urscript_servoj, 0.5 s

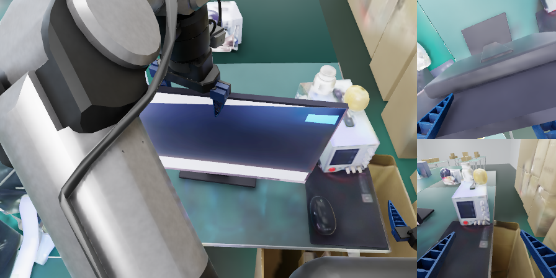R joints 32 -12 7 -116 68 -5 -15, 348 -225 157, 96 11 -25, 11 -99 -3, 101. L joints 48 160 44 -73 -38 -67 -79, 467 269 363, 9 -3 -100, -44 -90 -2, 101. Camera -1 203 864, 60 5 -80, 3 -100 -4
servoj([0.5615, -0.2083, 0.1255, -2.0288, 1.1787, -0.0859, -0.2561]) # right
rq_move(0) # right
servoj([0.8431, 2.7899, 0.7632, -1.2721, -0.6621, -1.1614, -1.3720]) # left
rq_move(0) # left

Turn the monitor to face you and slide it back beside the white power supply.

servoj([0.8531, 2.8167, 0.7281, -1.2122, -0.6170, -1.1653, -1.5374]) # left
